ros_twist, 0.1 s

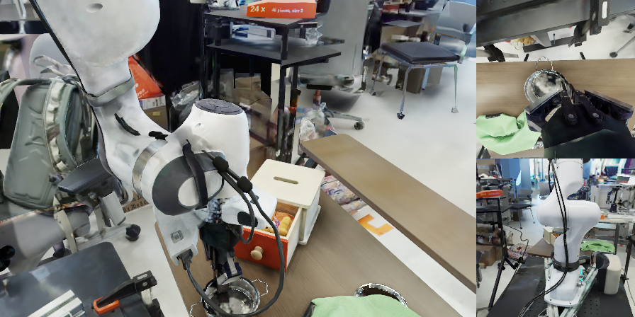R 467 84 50, -2 0 -100, 13 99 0, 9. Camera 239 -358 601, 44 74 -50, 86 -51 0

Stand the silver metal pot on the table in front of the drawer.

twist: {linear: {x: -0.002, y: 0.000, z: -0.037}, angular: {x: -0.04, y: 0.00, z: 0.01}}
gripper: {position: 0.000}
